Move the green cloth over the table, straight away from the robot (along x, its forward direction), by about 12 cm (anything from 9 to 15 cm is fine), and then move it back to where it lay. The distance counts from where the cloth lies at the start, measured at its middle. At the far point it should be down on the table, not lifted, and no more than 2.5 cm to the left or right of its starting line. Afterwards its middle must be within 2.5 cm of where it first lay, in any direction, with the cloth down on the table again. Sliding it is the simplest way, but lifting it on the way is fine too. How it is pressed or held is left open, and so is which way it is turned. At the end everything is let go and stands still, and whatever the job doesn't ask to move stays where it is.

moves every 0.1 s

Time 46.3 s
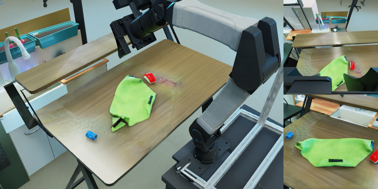C541 R488614436447565555572500569074

R500513503
R501527506
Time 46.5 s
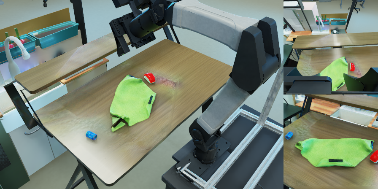C541 R487613437445561557572500569074

R503545505
R508561503495500495500
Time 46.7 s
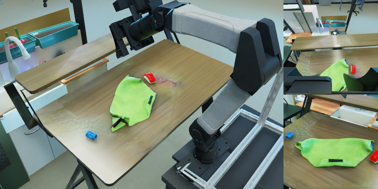C541 R486618439444560558572501569074

R509563504495500494500
R508548501495499495500
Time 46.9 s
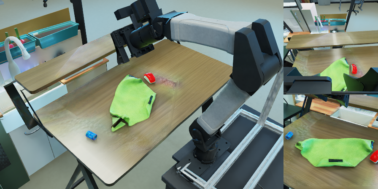C541 R487624440445560558573501568074

R508550501495499494500
R507555504496499495500
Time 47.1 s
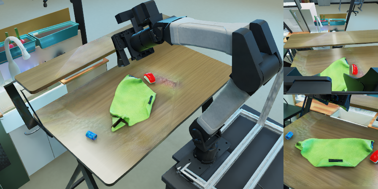C541 R487627441444558559573501568074

R508566504495499493500
R510558499493499492500
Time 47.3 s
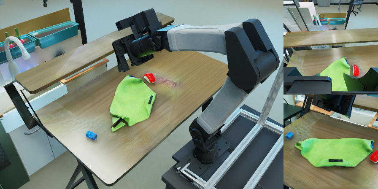C541 R487634443445559559573500568074

R510557499493499493500
R509555502495499495500
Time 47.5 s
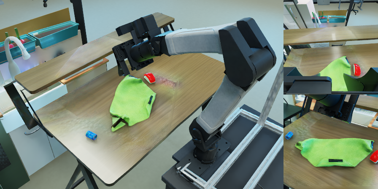C541 R486638444445558560574500568074

R510562501495499494500
R512558496493498492500
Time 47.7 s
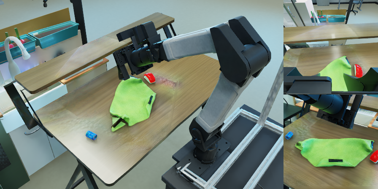C541 R487645446445559560574500568074

R511552495493498493500
R510544496495498495500
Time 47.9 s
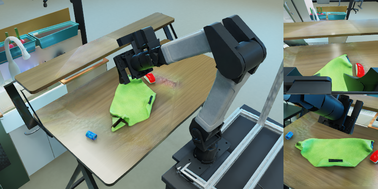C541 R487649447445559560573500568074

R510544495495499495500
R512544493494499494500
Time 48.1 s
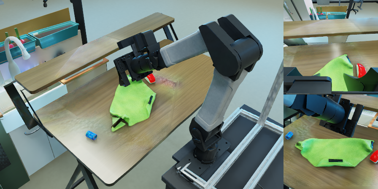C541 R486652448445558560573500568074

R512540493494499494500
R512536493494499494500
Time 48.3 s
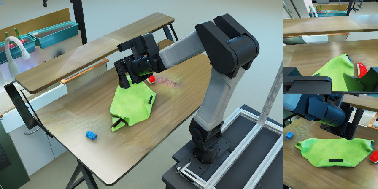C541 R487655448445559560574500568074

R511534492494499494500
R511533492495499494500
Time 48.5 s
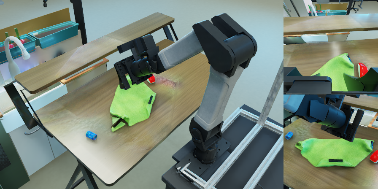C541 R487656449446559559574500568074

R512534492495499495500
R512534491494499495500
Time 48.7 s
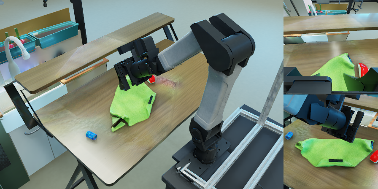C541 R487658449445559560574499568074

R512532490494499494500
R511528489494499494500
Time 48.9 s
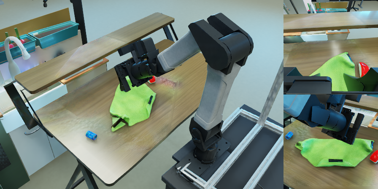C541 R487659449446559559574500568074

R511525490495499495500
R511524490495499495500
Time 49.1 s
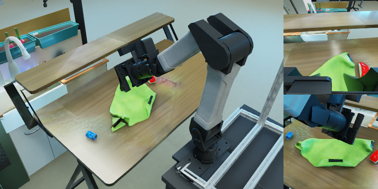C541 R487659449446559559574500568074

R511524490495499495500
R511524490495499495500
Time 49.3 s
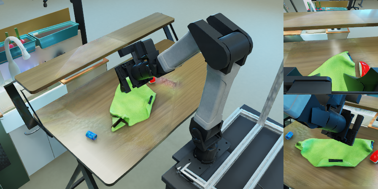C541 R488661448447561558573499568074

R509520492495499496500
R505511495497499497500
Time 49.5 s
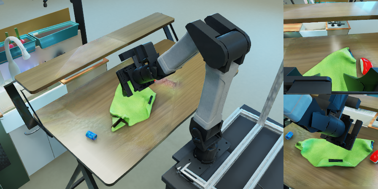C541 R489664447448564557573499568074

R502504498
R501502498
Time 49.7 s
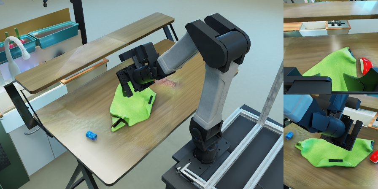C541 R489664447448564556573499568074

R501501498
hold
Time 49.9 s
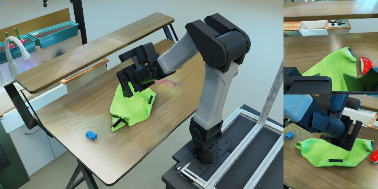C541 R489665447448564556573499569074

hold
hold
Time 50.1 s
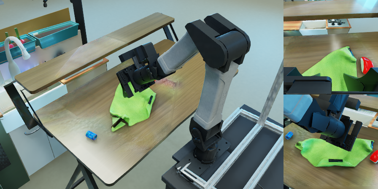C541 R490665446448565556573499569074

hold
R501507499499500499500
R502514498497500498500
R503521496496500497500
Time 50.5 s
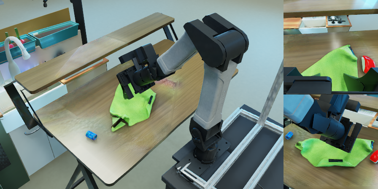C541 R490668446449567554573500569074

R503523496495500497500
R502522497495500497500
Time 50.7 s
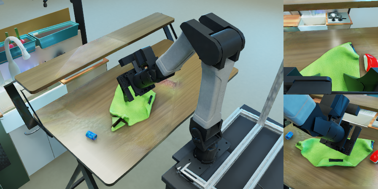C541 R490670446450568554573500569074

R503524496494500496500
R496524501493500495500
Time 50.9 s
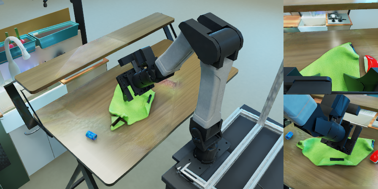C541 R489670447449567554572499569074

R490523506493500495500
R483523512493501495500
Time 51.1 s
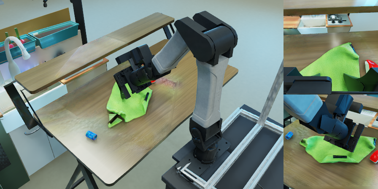C541 R486670451449567554572499569074

R479523515493501495500
R484523510493501495500
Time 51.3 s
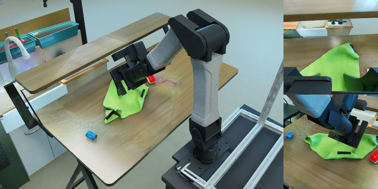C541 R482670456449567554572499569074

R484524508493501495500
R484524507493501495500
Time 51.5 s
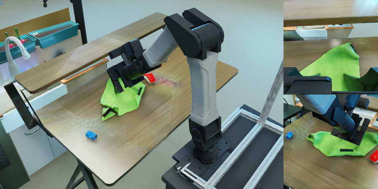C541 R479670459449568554572499569074

R483524507493501496500
R488524503493501496500
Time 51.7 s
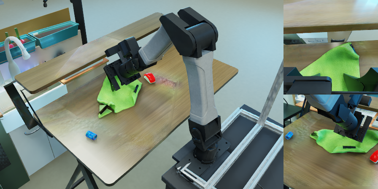C541 R476670462449568553572499569074

R491524500493502496500
R492525498493502496500
